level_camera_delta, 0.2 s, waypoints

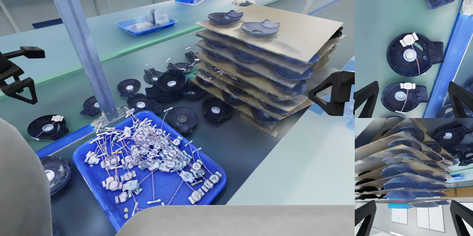R 302 204 261, -5 63 77, -100 -4 -3, 89. L -443 320 406, 6 99 10, 81 1 -58, 84. Base. Camera 466, 0 72 70, 100 0 0

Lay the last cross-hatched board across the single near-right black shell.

L500500499500500500501 B500500500
